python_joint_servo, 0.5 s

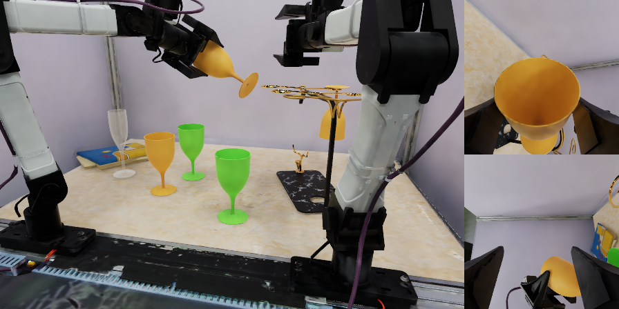R joints 15 75 72 3 -8 89, 413 -139 424, 92 39 -1, -1 0 -100, 86. L joints -41 80 80 -15 -28 -69, 373 47 371, 95 -21 -24, 10 -50 86, 80. Camera -473 -203 403, 92 20 -33, 22 -98 0
right.servo_j([0.264, 1.317, 1.250, 0.057, -0.139, 1.555])
right.gripper.move(0.086)
left.servo_j([-0.722, 1.404, 1.399, -0.261, -0.492, -1.202])
left.gripper.move(0.080)

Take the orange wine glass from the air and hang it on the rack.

right.servo_j([0.260, 1.323, 1.260, 0.047, -0.147, 1.557])
right.gripper.move(0.087)
left.servo_j([-0.767, 1.421, 1.354, 0.031, -0.705, -1.471])
left.gripper.move(0.069)
